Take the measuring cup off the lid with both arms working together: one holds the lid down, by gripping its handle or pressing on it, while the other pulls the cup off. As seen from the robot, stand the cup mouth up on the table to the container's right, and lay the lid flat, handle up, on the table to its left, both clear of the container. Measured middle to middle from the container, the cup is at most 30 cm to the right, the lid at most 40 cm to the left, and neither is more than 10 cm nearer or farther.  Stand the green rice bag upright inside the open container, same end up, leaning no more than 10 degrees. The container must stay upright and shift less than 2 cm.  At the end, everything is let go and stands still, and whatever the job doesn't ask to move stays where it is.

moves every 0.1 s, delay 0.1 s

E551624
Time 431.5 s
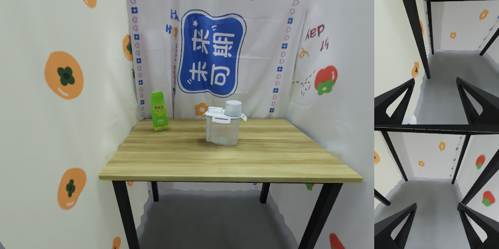C524 R575657329500533594600498501089e572650170 L450662326498537593600501501089e459649167 E501528

E551624
E527581
E501517
hold
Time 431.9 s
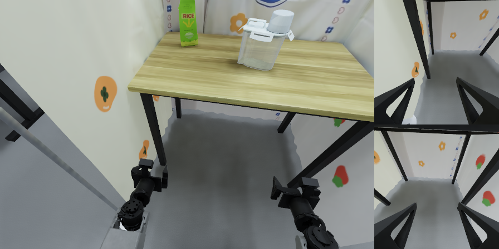C549 R590651314516533593599498484089e559644158 L466656333514537592599501484089e448643175 E510550

hold
R500492500e500493500 L501493500e500493500
R500485500e500486500 L500486500e500486500
R500479500e500481500 L500479500e500481500
R500477500e500479500 L500478500e500479500
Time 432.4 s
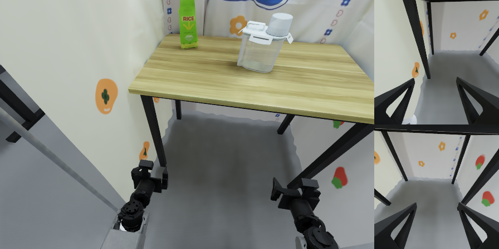C549 R590652314516533593599498484089e559644158 L466657333514537592599501484089e448643175 E510550

R500477500e500478500 L501477500e500478500
R499477500e500477500 L500477500e500477500
R499477500e500477500 L500477500e500477500
R500476500e500477500 L501477500e500477500
